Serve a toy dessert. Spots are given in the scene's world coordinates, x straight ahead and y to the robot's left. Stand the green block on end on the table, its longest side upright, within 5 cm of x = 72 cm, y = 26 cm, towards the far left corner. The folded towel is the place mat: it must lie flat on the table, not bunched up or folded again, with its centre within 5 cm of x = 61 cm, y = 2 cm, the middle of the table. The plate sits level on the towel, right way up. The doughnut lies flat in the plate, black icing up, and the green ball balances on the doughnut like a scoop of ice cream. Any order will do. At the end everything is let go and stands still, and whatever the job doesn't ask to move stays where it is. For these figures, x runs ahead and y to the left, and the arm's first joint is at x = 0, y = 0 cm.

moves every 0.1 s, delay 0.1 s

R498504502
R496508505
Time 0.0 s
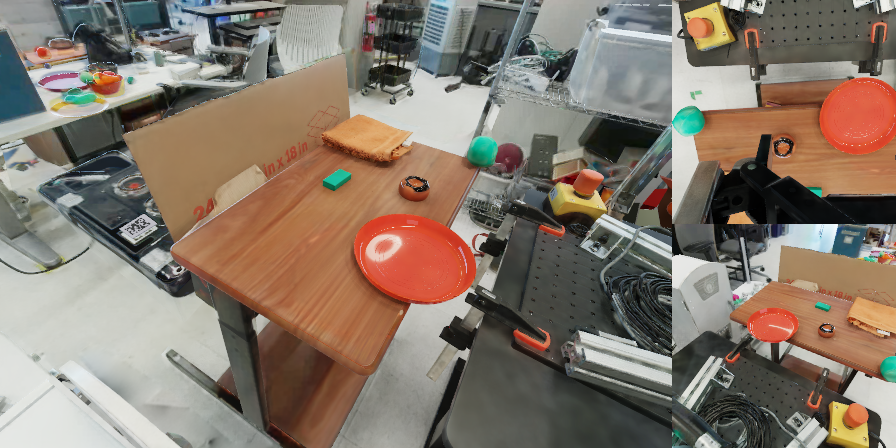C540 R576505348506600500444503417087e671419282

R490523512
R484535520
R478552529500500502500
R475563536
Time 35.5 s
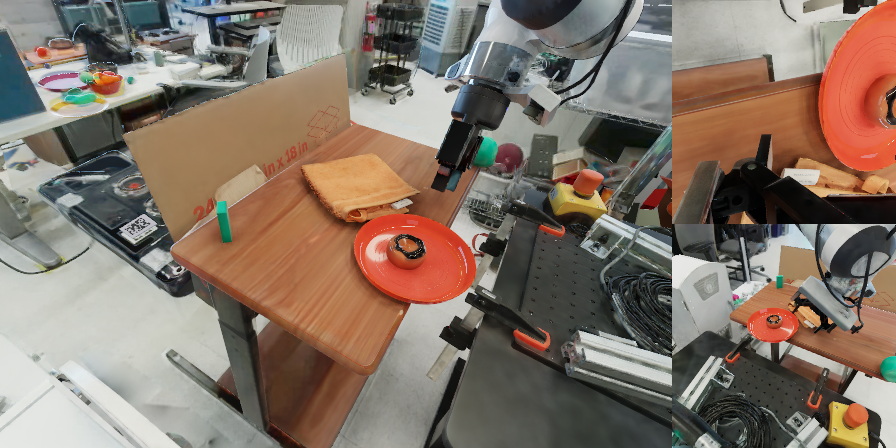C540 R551579361476589462449455427087e633433346

R507492496504500499500
R508493498504500499500
R509493500504500499500
R507495501503501499500
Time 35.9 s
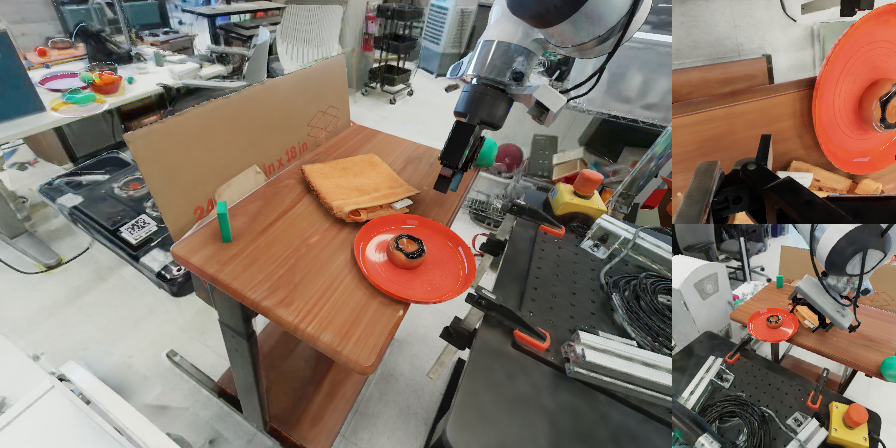C540 R552578360476590464449456426087e633432344

R505497501
R502499500
hold
R497501500
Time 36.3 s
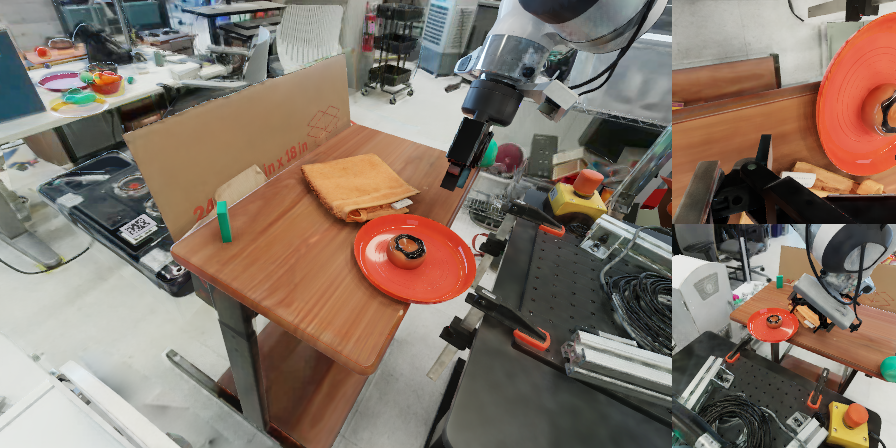C540 R554577360476591466449459425087e634429341

R497501500
R497501500
R497501500
R497501500
R497501500
R497501500
R497501500
R497501501
R497501501
R497501501
R498501501
hold
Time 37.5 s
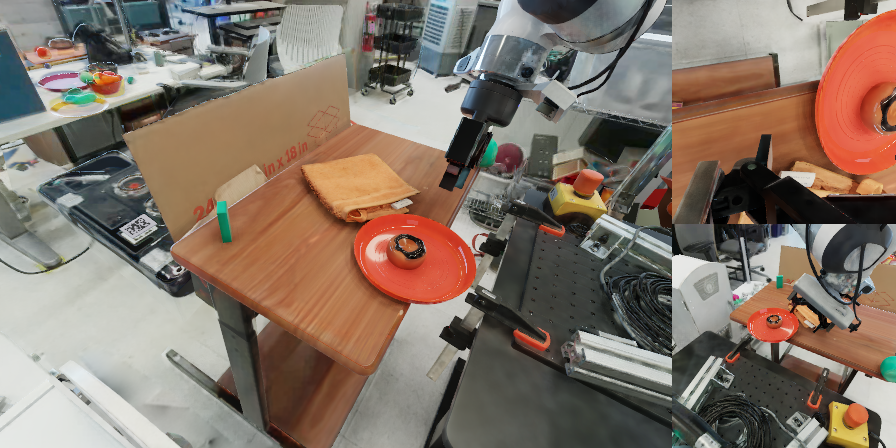C540 R553577360476591466448458425087e634430342

hold
hold
hold
hold
R500507498500499500460
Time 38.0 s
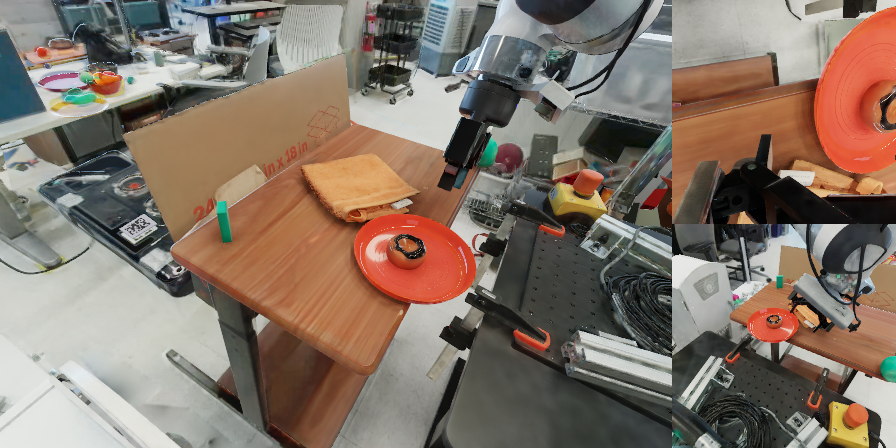C540 R553577360476591466448458426087e634430343

R498513496500499500460
R497520494500499500460
R496525492501499499460
R497525493501499499467
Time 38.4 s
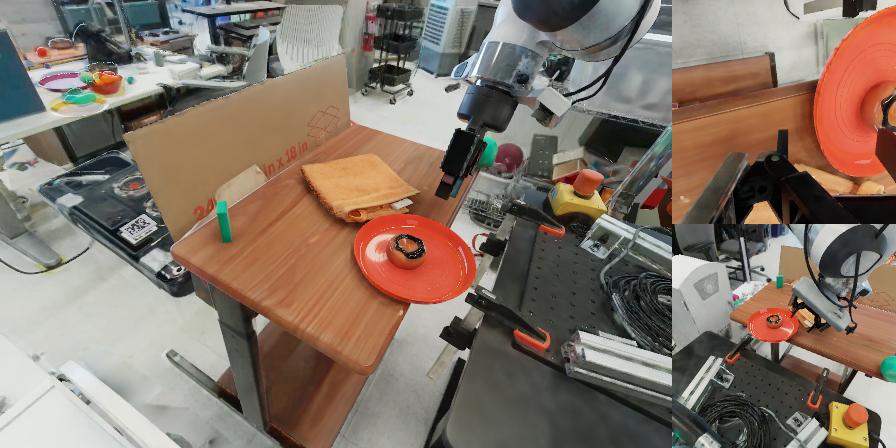C540 R552580359475590465448457426060e633432344

R497524494501499499477
R497521495501499499487
R497520497
R497519497
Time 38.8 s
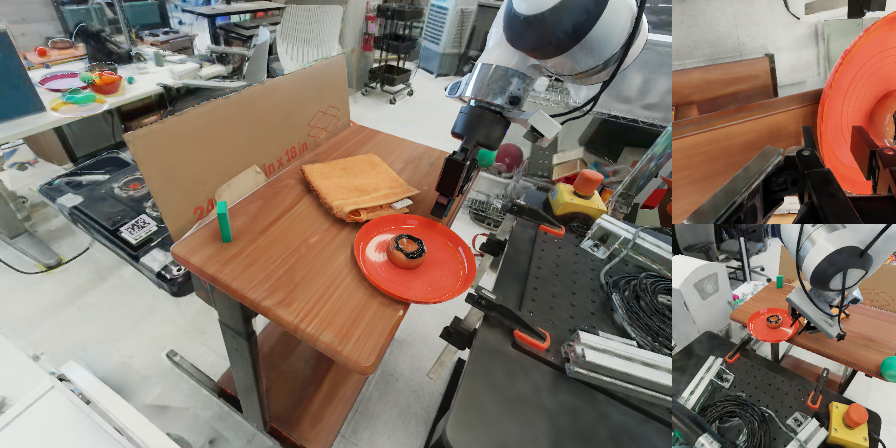C540 R551586356475590465448457426031e631436349

R497518497
R498514498
R499509500
R501506502
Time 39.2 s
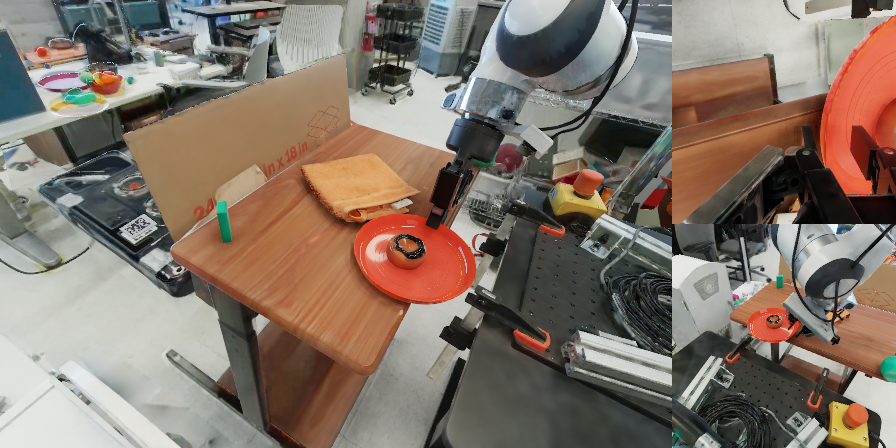C540 R550590355475590465448457426031e629438351

R502504503
R502503503
R502503502
R502503501
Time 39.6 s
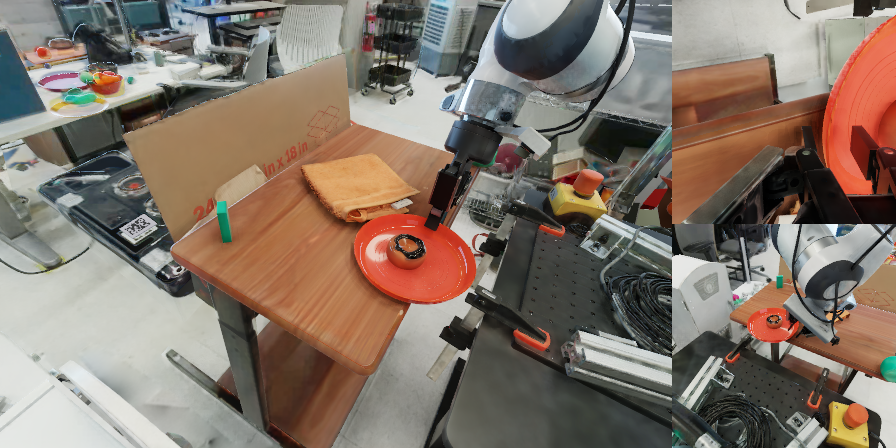C540 R549590355475590465448457426031e628439352

R501502501
hold
hold
hold
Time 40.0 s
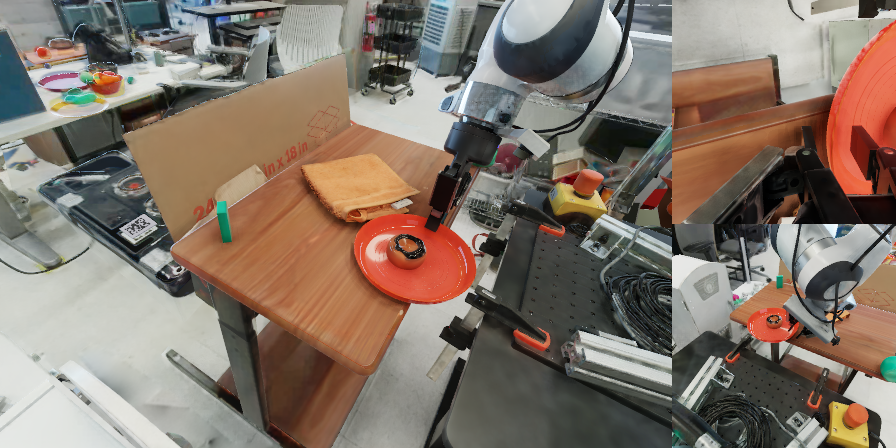C540 R550591355476591466449458425031e627439351

hold
R500499500500500500468
R500499500500500500468
R500499500500500500470
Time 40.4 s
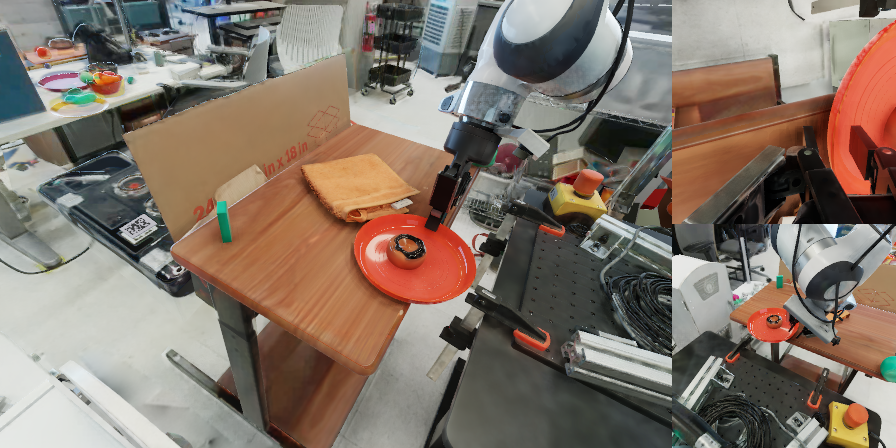C540 R550591355476591466449458425024e627439351

R501499500500500500480
R501499500500500500490
hold
R501491499
